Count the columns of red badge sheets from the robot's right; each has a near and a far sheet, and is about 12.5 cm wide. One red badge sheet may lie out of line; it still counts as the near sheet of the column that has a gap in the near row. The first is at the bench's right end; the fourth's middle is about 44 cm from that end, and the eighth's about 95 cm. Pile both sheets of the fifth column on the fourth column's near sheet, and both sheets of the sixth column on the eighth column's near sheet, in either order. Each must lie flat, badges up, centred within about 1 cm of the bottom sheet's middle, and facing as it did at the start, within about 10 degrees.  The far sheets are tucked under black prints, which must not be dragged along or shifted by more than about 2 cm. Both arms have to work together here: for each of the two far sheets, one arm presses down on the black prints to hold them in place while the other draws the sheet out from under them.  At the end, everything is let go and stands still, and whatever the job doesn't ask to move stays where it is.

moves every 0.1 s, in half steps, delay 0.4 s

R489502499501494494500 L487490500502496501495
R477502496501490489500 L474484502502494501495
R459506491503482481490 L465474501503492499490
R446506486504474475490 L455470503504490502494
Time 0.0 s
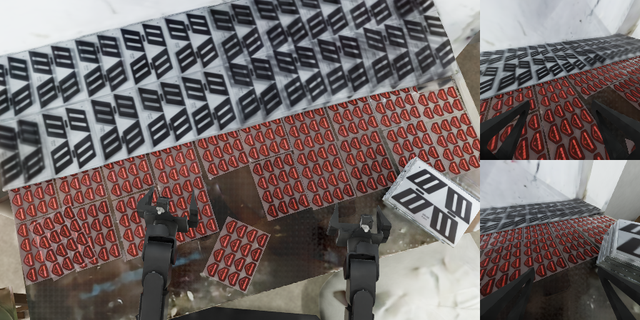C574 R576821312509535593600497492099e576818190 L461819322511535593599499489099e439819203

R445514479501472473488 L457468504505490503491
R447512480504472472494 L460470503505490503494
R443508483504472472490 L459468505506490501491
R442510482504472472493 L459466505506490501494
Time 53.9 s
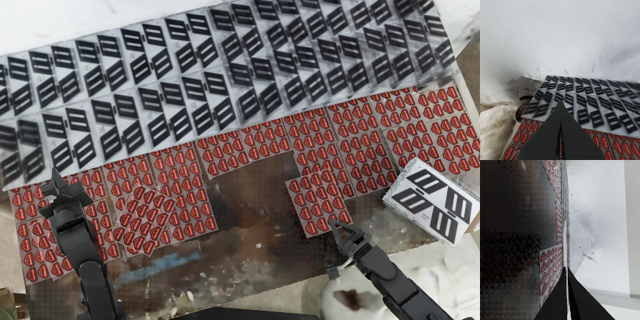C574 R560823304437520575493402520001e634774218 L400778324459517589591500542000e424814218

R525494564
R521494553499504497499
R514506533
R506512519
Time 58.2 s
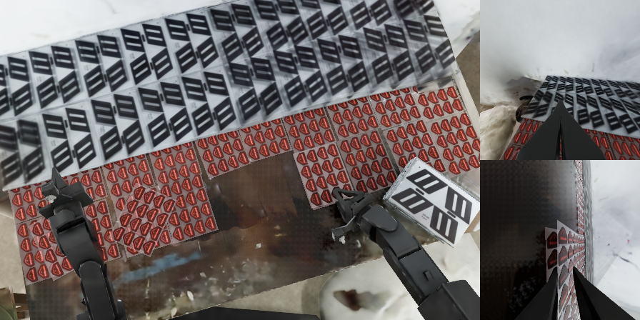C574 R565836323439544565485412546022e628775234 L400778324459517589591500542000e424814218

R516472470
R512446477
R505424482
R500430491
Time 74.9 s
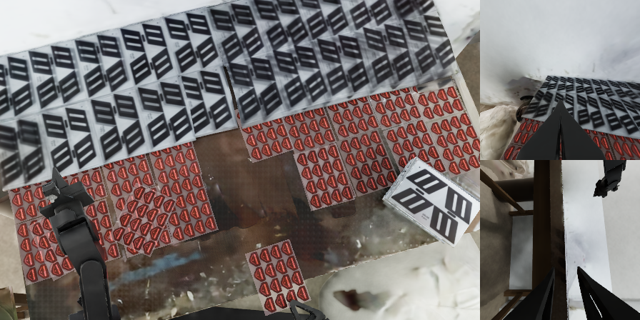C574 R534841255430503572499400503034e623792204 L400777324458517589590501543000e418811217

R505512498
R505510498
R508510498
R508486498
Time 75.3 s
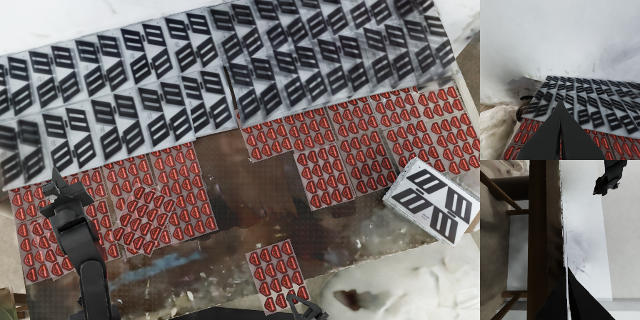C574 R533841258431502572500400503001e622793205 L400777324458517589590501543000e418811217

R505462498
R487424502
R482394508500498500499
R456410517500498504499
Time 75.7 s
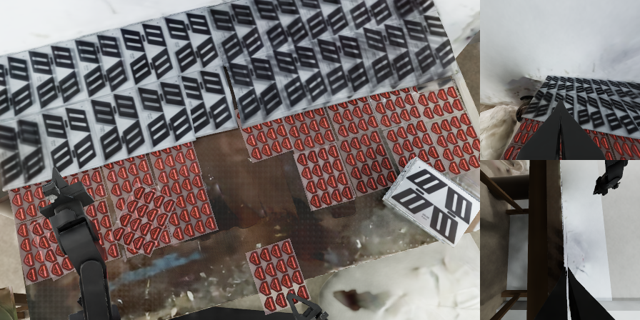C574 R533841258431502572500400502001e622793205 L400777324458517589590501543000e418811217

R440434531501498507499
R433468532498498504499
R448474520
R445470518499498506499
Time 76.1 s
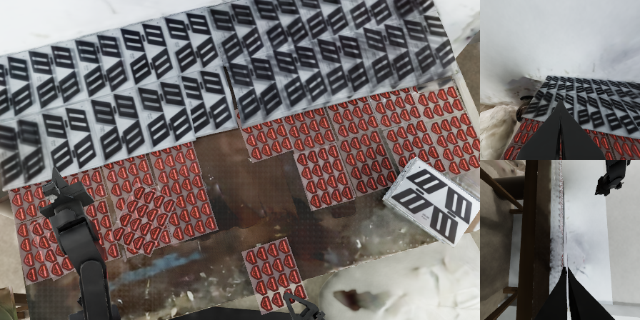C574 R530831259431507572496400505001e625790205 L400777324458517589590501543000e418811217

R442484523
R422474530497498505499e448542524
R442474519499498506499e463530514
R451476519499500506499
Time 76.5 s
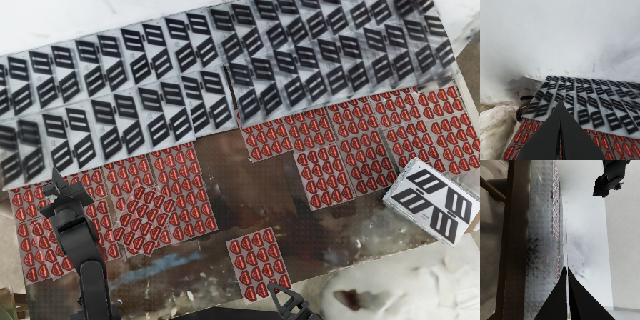C574 R520827264431509572495400507001e621794210 L400777324458517589590501543000e418811217

R444484524497500501499
R426478535498500504499
R445476522
R455488521497498501499
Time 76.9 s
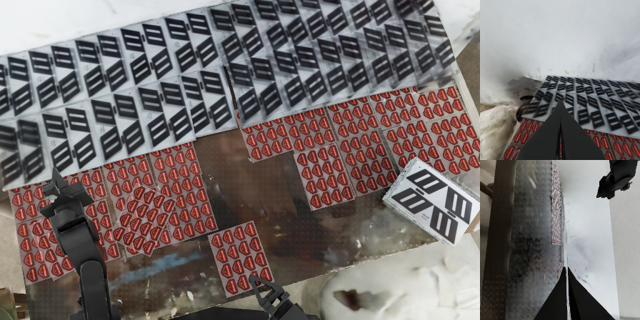C574 R509827268431511571494401510001e613800214 L400777324458517589590501543000e418811217

R448500524495500497499
R430488532497500501499
R444482519
R453492520497498501499
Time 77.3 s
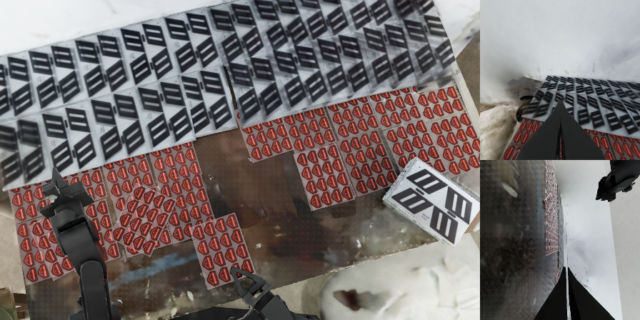C574 R498824273431512571495401512001e604805219 L400777324458517589590501543000e418811217

R448502524
R432496533496500498499
R446486520
R452490522497500501499
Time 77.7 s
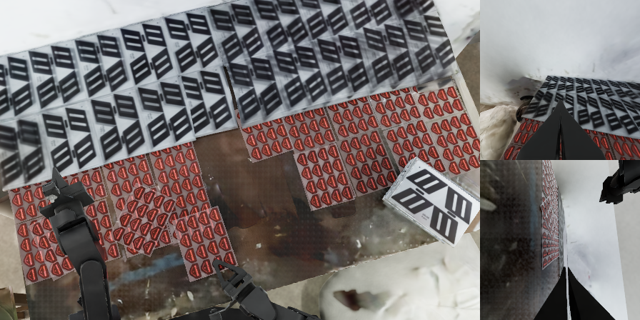C574 R487822278430514570495401515001e594808225 L400777324458517589590501543000e418811217

R447502526495500497499
R431496535
R450484525499500502499
R456494526496500500499
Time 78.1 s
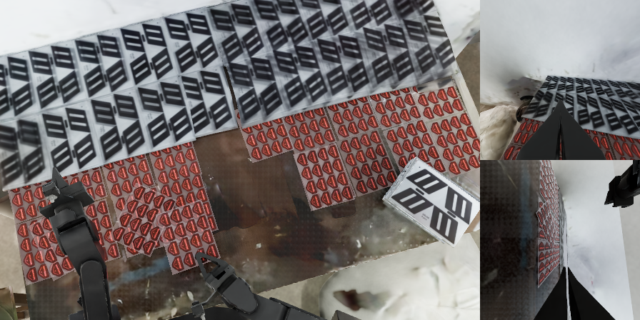C574 R476822282430517570494402517001e584811230 L400777324458517589590501543000e418811217

R450502530
R433498539495500497499
R448486524
R454492525
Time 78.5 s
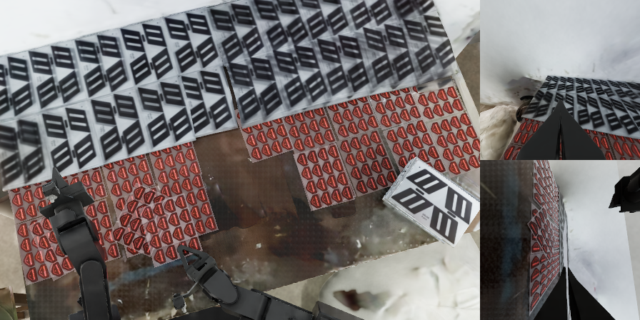C574 R465821286430519569493402520001e573811235 L400777324458517589590501543000e418811217

R456508526496502498499
R451512528496502495499
R452494522
R475496516
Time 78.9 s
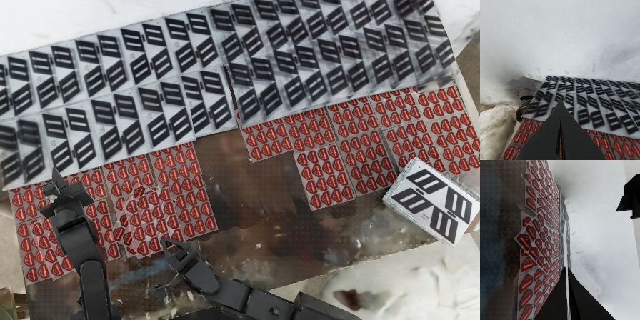C574 R455820291430522568492403523001e563810240 L400777324458517589590501543000e418811217

R494516511498500499499
R501524507
R502528505
R499524502e499494511
